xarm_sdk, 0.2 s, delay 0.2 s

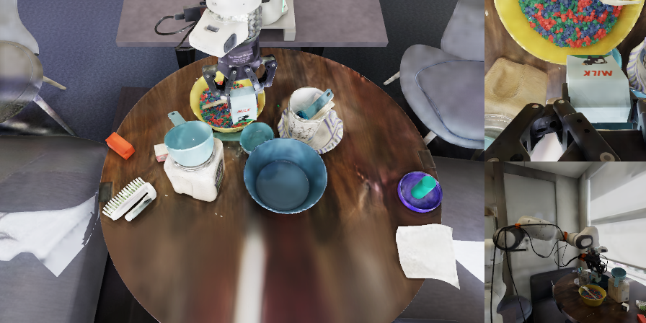R 645 -63 153, 18 5 -98, -20 98 1, 51. Camera 1109 -60 798, -45 0 -89, -1 100 0
arm.set_servo_cartesian([644.8, -63.4, 152.6, 179.1, 10.9, -168.6])
arm.set_gripper_position(495)

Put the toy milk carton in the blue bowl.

arm.set_servo_cartesian([703.0, -27.0, 147.1, 180.1, 10.0, -169.7])
arm.set_gripper_position(109)
